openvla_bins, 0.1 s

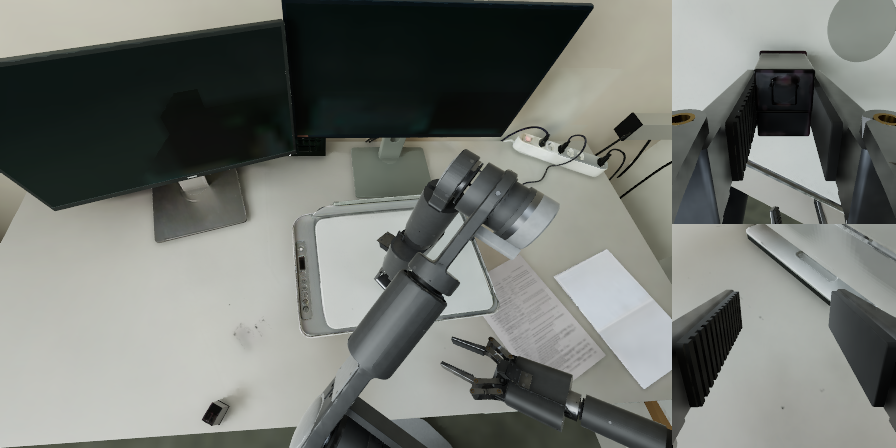R 239 267 630, -71 -12 69, 54 -73 43, 48. L 111 112 613, -4 48 87, 76 -55 34, 25. Camera 770, 6 -48 -87

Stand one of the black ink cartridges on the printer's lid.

128 128 128 128 128 128 167 127 129 129 127 128 129 201
